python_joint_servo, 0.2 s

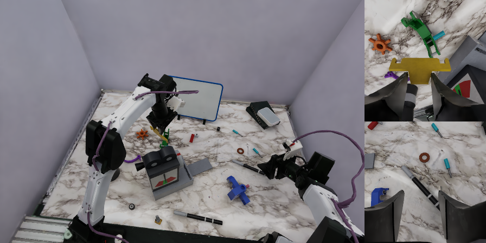R joints -27 71 33 -3 -49 -28, 311 -330 117, 77 46 -44, 47 -88 -9, 59. L joints -23 129 129 -78 4 14, 412 130 145, 16 -12 -98, -61 -80 0, 37. Camera -77 5 810, 63 4 -78, 9 -100 3
right.servo_j([-0.473, 1.245, 0.577, -0.053, -0.863, -0.492])
right.gripper.move(0.059)
left.servo_j([-0.406, 2.250, 2.252, -1.362, 0.074, 0.238])
left.gripper.move(0.037)

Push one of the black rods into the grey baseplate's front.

right.servo_j([-0.449, 1.415, 0.743, -0.322, -0.962, -0.882])
right.gripper.move(0.051)
left.servo_j([-0.417, 2.196, 2.219, -1.317, 0.084, 0.210])
left.gripper.move(0.020)
